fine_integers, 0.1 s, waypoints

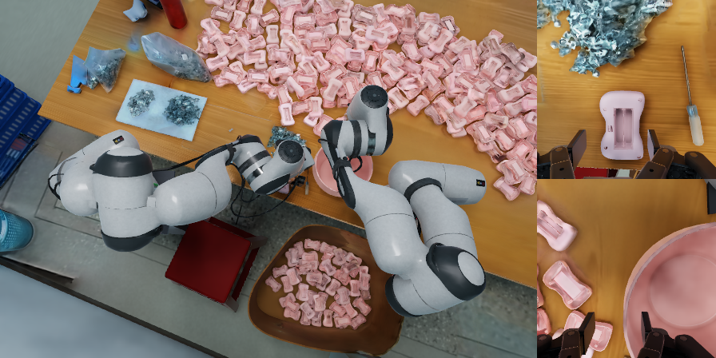R 204 -273 123, 7 -3 -100, -99 10 -7, 52. L 52 -61 34, 1 1 -100, -25 -97 -1, 68. Camera -248 -21 1293, 24 1 -97, 5 -100 0
20444,-27347,12291,-20791,23095,-998,5171,5165,-6062,3384,-31032,3911,-52,6831

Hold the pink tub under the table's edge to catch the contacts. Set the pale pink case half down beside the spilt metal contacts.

20458,-27159,11132,-20797,22957,-817,5225,5380,-6709,2034,-31199,3953,10,6807
